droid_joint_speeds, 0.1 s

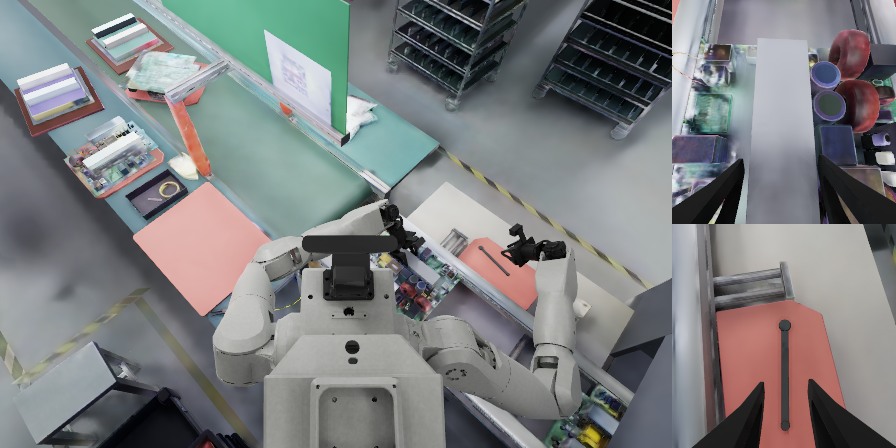R joints 22 -50 -28 88 -4 -28 67, 452 -621 191, 47 34 -82, 59 -81 0, 34. L joints 49 5 -74 -71 3 10 77, 428 -263 169, -51 -47 -72, -71 71 4, 58. Camera -178 37 1458, 50 -2 -86, 0 -100 2

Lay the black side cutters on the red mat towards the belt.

[0.00, 0.00, 0.00, 0.00, 0.00, 0.00, 0.00, 0.61, 0.00, 0.33, 0.15, -0.64, 0.06, 0.54, -0.04, 0.36]
